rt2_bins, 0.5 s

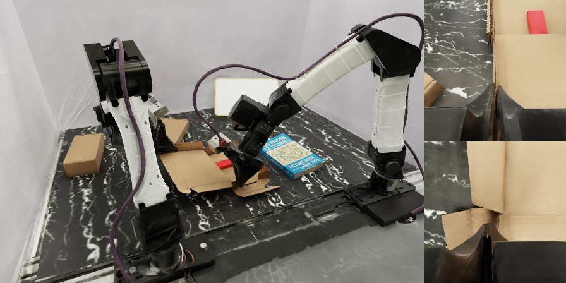R 158 59 35, -7 57 -82, 100 10 -1, 0. L 345 198 76, 9 -95 -29, -100 -10 1, 1. Camera -352 336 506, 80 -31 -51, -36 -93 0

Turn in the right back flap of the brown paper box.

0 111 110 140 147 122 126 141 128 128 128 128 128 128 255
